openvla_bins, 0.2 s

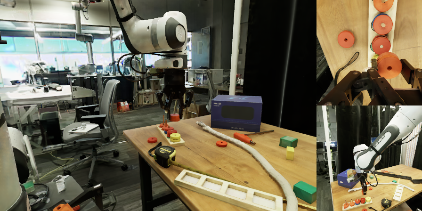R 58 39 687, 1 98 18, 97 -5 24, 36. Camera 276, -3 -98 -21

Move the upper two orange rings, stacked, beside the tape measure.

133 133 113 128 128 128 0
